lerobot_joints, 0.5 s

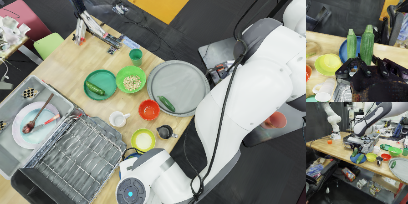R joints 16 56 5 -75 -1 136 63, 717 274 97, 5 11 -99, 71 70 12, 44. Camera 615 165 854, -9 -27 -96, -94 33 0
{"j1.pos": 16.1, "j2.pos": 56.4, "j3.pos": 4.9, "j4.pos": -74.7, "j5.pos": -0.6, "j6.pos": 136.2, "j7.pos": 62.9, "grip.pos": 50}

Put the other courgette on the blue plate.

{"j1.pos": 16.5, "j2.pos": 66.5, "j3.pos": 4.1, "j4.pos": -66.0, "j5.pos": -0.3, "j6.pos": 137.8, "j7.pos": 64.9, "grip.pos": 49}
